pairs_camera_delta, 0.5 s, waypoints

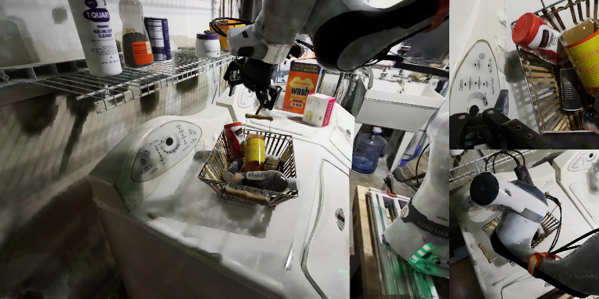R 55 -126 604, -20 50 84, 79 59 -16, 84. Camera 456, 5 -85 -52

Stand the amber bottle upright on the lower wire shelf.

position x=+52 y=+96 z=+54 rotation rx=+2.0 ry=-5.0 rz=-31.7 grip=-1
